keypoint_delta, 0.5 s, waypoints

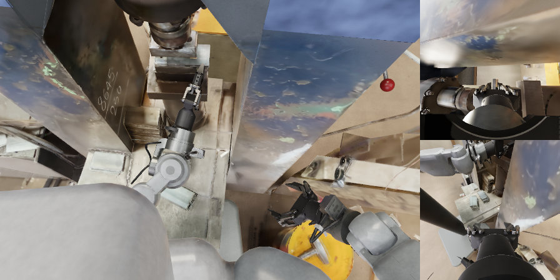R 193 936 134, -47 81 36, 61 0 79, 89. L -21 779 456, 30 -23 93, 2 97 23, 26. Camera 1192, 0 95 31, 100 0 0

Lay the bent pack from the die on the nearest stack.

R500500500500500501500500500 L506494521499505500499496498
